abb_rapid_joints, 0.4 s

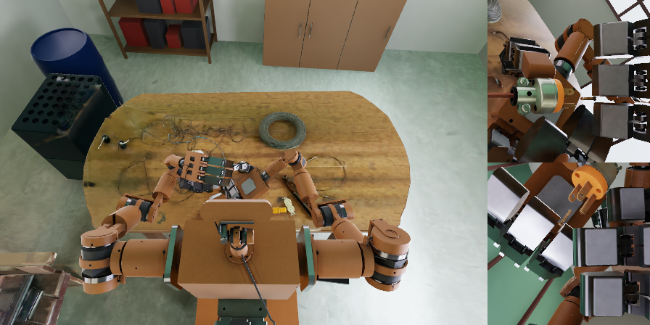R joints 144 -101 -96 -32 55 101 84, 416 83 198, 4 51 86, 96 -26 11, 15, tips -139 -54 128, -139 -96 118, -87 -100 114, -68 -126 102. L joints -126 -86 -75 38 -132 -124 -54, 372 95 212, 15 -62 -77, 29 -72 63, 35, tips -134 62 126, -131 103 124, -106 129 121, -81 153 114. Camera -196 -31 1283, 53 3 -85, 1 -100 -3
T_ROB_R: MoveAbsJ [143.8,-100.6,-95.8,-31.7,55.1,100.8,83.8], vmax, fine, tool0;
T_ROB_R: g_MoveTo 15.1;
T_ROB_R: Set_thumb [-138.7,-54.3,128.1];
T_ROB_R: Set_index [-138.6,-96.3,118.3];
T_ROB_R: Set_middle [-87.4,-99.7,114.1];
T_ROB_R: Set_ring [-67.8,-126.1,102.3];
T_ROB_L: MoveAbsJ [-125.9,-86.3,-75.2,38.3,-132.1,-124.3,-54.4], vmax, fine, tool0;
T_ROB_L: g_MoveTo 34.8;
T_ROB_L: Set_thumb [-134.3,62.2,126.3];
T_ROB_L: Set_index [-130.8,103.2,124.4];
T_ROB_L: Set_middle [-106.2,128.6,121.5];
T_ROB_L: Set_ring [-81.3,152.6,113.5];

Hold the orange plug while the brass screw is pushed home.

T_ROB_R: MoveAbsJ [144.1,-100.5,-95.9,-31.6,55.1,100.7,83.7], vmax, fine, tool0;
T_ROB_R: g_MoveTo 13.6;
T_ROB_R: Set_thumb [-138.2,-54.7,127.9];
T_ROB_R: Set_index [-138.7,-96.4,118.9];
T_ROB_R: Set_middle [-87.6,-99.9,114.2];
T_ROB_R: Set_ring [-68.0,-126.2,102.3];
T_ROB_L: MoveAbsJ [-127.2,-85.5,-72.0,36.4,-134.4,-124.4,-52.9], vmax, fine, tool0;
T_ROB_L: g_MoveTo 33.7;
T_ROB_L: Set_thumb [-134.6,62.0,126.3];
T_ROB_L: Set_index [-130.4,103.0,125.1];
T_ROB_L: Set_middle [-106.1,128.4,121.3];
T_ROB_L: Set_ring [-80.7,151.9,113.5];
